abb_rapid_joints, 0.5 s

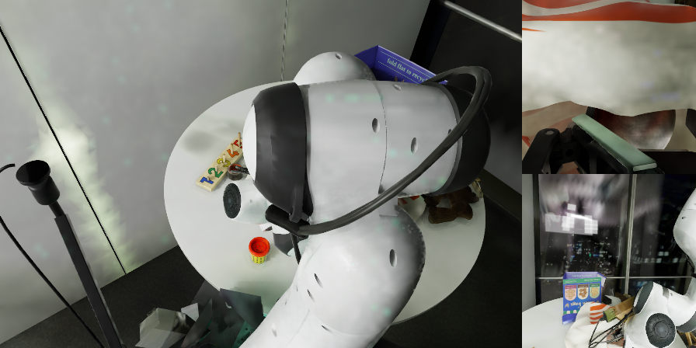R joints 61 -4 -30 -162 -98 129 -51, 403 78 63, 65 -48 -58, -34 -87 35, 84. Camera -213 -4 868, 60 28 -75, 44 -90 2
MoveAbsJ [61.2,-3.8,-29.9,-161.9,-97.7,129.4,-51.0], vmax, fine, tool0;
g_MoveTo 84.0;

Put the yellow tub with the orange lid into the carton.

MoveAbsJ [65.7,-32.1,-23.2,-168.8,-69.9,121.6,-69.8], vmax, fine, tool0;
g_MoveTo 71.5;
